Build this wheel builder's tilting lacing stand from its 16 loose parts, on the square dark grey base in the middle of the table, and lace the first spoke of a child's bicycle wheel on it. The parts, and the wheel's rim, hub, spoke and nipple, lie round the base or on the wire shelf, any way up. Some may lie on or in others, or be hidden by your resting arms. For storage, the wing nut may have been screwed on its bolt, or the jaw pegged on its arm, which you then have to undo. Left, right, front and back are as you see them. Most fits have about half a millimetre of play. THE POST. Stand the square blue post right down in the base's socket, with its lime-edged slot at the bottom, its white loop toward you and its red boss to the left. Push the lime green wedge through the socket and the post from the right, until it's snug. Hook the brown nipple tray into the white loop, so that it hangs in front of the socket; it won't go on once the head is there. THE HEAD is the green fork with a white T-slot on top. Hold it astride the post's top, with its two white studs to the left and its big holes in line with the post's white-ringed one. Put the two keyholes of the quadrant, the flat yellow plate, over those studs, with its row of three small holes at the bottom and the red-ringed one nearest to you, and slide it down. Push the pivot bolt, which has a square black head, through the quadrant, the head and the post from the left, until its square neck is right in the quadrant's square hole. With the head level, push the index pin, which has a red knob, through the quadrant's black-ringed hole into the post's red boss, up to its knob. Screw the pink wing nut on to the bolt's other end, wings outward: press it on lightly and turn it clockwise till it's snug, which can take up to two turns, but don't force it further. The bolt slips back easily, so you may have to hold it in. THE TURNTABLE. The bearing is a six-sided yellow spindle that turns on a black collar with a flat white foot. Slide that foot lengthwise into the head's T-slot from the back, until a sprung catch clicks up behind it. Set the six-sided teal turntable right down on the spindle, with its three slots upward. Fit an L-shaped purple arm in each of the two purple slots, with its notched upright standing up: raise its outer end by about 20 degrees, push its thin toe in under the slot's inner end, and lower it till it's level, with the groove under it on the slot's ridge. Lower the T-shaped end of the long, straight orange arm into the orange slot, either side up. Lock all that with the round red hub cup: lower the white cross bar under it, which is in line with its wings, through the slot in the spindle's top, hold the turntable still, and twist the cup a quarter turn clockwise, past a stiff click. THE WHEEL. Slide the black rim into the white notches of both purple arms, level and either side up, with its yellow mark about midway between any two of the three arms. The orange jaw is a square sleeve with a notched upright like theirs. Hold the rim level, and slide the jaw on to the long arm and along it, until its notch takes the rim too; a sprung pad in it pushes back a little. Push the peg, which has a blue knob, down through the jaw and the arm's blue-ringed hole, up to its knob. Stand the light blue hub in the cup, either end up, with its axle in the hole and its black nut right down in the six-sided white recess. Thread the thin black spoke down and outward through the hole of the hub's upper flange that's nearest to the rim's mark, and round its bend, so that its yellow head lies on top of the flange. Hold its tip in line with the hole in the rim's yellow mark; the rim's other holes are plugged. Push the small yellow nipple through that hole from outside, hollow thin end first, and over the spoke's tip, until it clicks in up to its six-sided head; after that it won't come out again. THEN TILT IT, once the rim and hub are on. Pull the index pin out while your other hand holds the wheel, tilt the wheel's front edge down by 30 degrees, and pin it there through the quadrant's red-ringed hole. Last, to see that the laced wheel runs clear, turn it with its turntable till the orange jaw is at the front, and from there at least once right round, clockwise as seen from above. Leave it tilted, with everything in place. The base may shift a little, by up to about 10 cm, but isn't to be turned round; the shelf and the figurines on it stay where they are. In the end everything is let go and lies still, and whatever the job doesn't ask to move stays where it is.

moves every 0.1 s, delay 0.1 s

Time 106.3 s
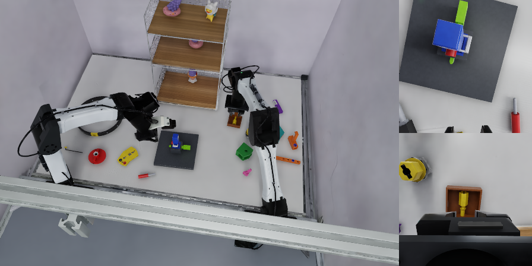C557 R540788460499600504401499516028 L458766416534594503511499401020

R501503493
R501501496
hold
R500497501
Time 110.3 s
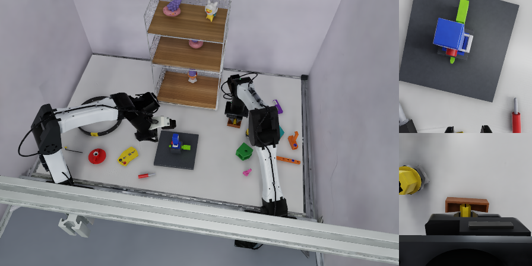C557 R541797458500600501401500517014 L458766416533594503511499401020

R500471493497500501487
R497463493499500502488
R494458497503500503488
R491459488505498506490
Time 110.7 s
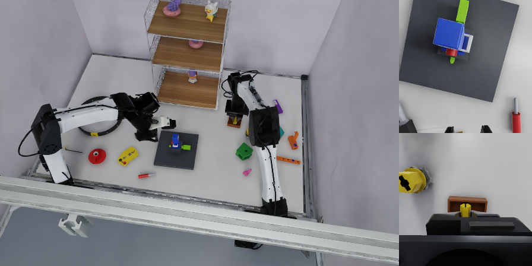C557 R541792458500600501401500517014 L458766416533594503511499401020

R490459480506498507490
R485470467505494507490
R480481464506490506490
R480493472505489505490
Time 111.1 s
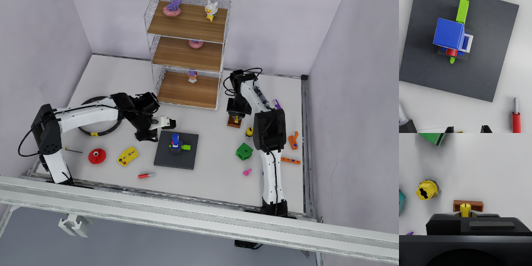C557 R540781450498600505401497515014 L458766416533594503511499401020

R477511478503486502490
R477524485501485500490
R479530486499485498490
R483530488499487498490
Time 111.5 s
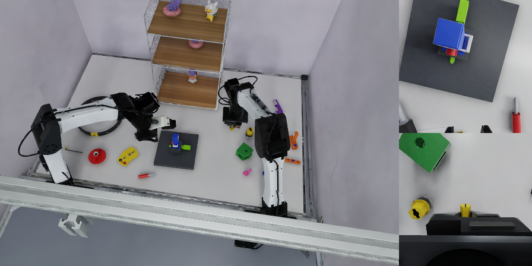C557 R534783440496600505400496502013 L458766416533594503511499401020

R488525493500490498490
R492524495500492498490
R495521496500494498490
R496519497500495498490
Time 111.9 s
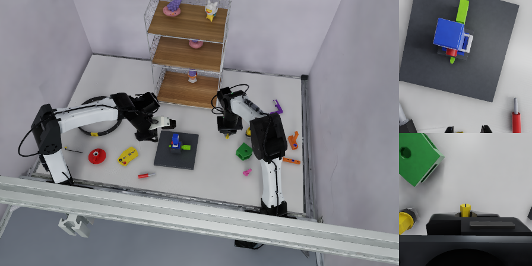C557 R530790435497600504400498493013 L458766416533594503511499401020

R497518497499495498490
R496517497499496499490
R497514498499496499490
R499515497498498499490
